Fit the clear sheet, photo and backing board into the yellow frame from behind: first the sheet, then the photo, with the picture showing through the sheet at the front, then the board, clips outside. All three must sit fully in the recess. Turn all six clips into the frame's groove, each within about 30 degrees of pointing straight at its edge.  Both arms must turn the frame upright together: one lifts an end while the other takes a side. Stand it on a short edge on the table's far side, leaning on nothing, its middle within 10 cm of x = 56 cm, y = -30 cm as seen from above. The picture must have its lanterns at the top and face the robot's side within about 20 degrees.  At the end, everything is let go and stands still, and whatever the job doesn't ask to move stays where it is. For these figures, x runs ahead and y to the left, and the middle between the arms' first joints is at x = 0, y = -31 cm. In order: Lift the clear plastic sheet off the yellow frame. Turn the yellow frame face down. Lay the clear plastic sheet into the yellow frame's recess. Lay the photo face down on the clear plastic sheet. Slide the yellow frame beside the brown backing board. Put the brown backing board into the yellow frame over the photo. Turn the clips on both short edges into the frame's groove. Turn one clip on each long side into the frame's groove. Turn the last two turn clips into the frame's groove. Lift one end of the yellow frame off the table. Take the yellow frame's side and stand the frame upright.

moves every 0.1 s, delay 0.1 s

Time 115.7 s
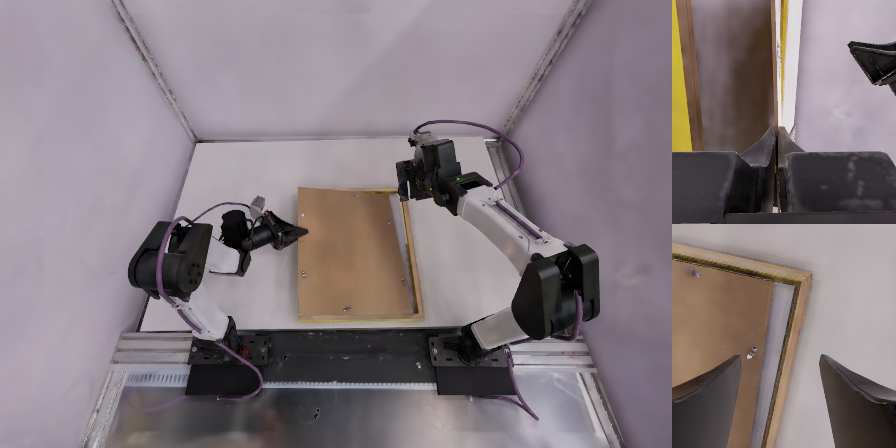C560 R549672382483567572598500522064 L472692361581524554524403506002

L500488485499507494498
L502489486498506493498
L503489487498505493498
L503488489498505493498
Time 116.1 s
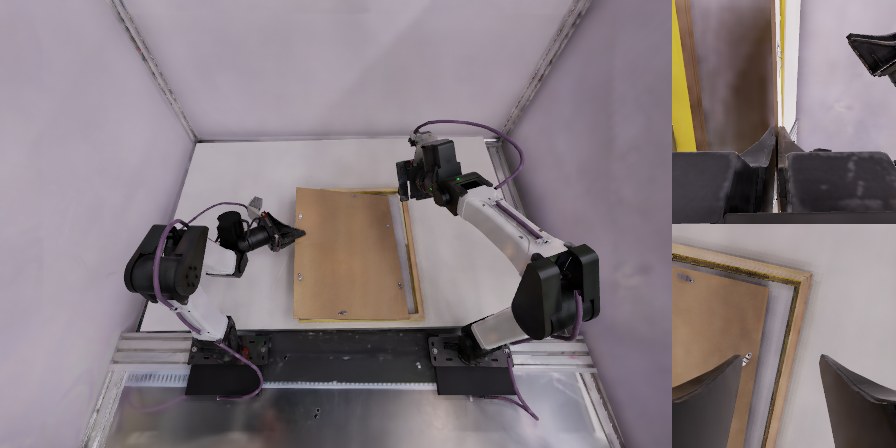C560 R549672382483567572598500522064 L471692360582523553524403504002

L502488490498504493498
L502487491498504493498
L502488492498504494498
L503489494499503495498
